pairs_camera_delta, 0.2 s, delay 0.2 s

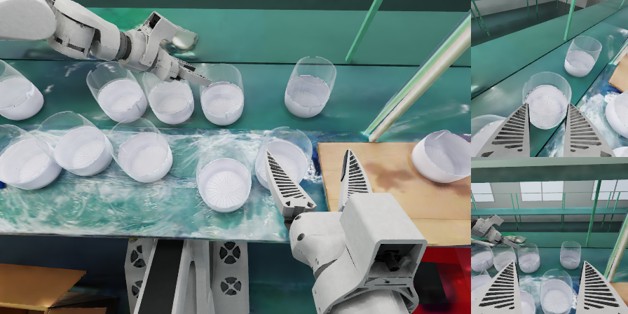R 116 1 375, -1 -67 75, 100 0 2, 119. L -111 -247 710, 55 -3 83, 65 64 -40, 71. Base. Camera 747, -1 -46 -89

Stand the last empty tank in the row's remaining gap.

R: position x=+0 y=+0 z=+0 rotation rx=+0.1 ry=+0.0 rz=+0.0 | L: position x=+39 y=+5 z=-1 rotation rx=-0.9 ry=+2.8 rz=+3.4 grip=+1
